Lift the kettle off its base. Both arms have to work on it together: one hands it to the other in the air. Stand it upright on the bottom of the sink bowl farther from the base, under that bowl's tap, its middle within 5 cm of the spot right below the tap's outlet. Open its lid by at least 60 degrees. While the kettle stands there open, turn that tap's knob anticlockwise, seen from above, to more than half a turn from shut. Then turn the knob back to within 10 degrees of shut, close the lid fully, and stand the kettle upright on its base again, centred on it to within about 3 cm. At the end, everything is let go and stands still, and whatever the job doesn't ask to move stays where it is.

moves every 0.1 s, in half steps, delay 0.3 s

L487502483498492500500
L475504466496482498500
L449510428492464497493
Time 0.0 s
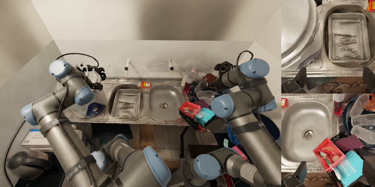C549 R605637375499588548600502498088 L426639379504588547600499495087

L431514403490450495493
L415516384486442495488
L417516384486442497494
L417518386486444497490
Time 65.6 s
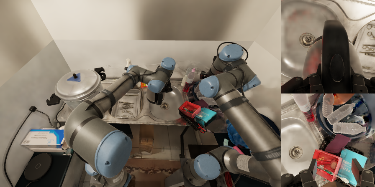C549 R610636387522591536585500447058 L534668399496597524401499485038

L500494500
L500496500
hold
hold
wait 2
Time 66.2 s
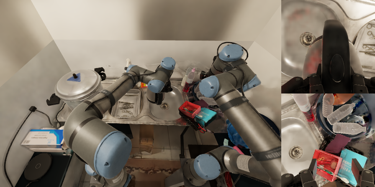C549 R610636387522591536585500447058 L534667399496597525401500485038

L494498494
L487494489500498500490
L466486474498492500490
L449480466498488500490
L430474451498484500490
L424470447500484500490
L417470442500484500490
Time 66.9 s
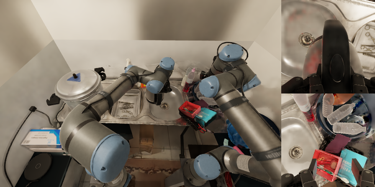C549 R610636387522591536585500447058 L530666396496597524402500483038

L418470444500484500490
L419470442500482500490
L420470444500482500490
L416472444500482500490
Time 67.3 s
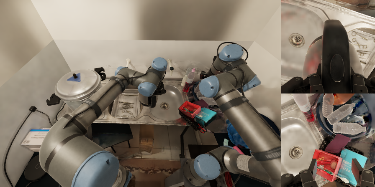C549 R610636387522591536585500447058 L517660386493597524404500473038

L414474446500480500490
L412476448500478500490
L412478450500478500490
L408480453498478500490
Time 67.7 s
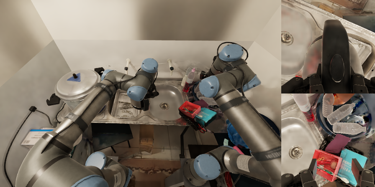C549 R610636387522591536585500447058 L502655376491597523407500463038

L408482453498478500490
L408484455498476500490
L408486455500476500490
L407488457500476500490
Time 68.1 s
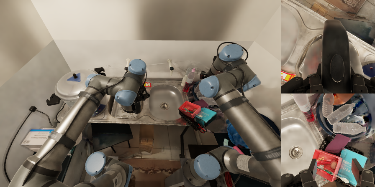C549 R610636387522591536585500447058 L487651367488597522413500451038

L407488457500476500490
L407490459500474500490
L407490461500474500490
L405492461498474500490
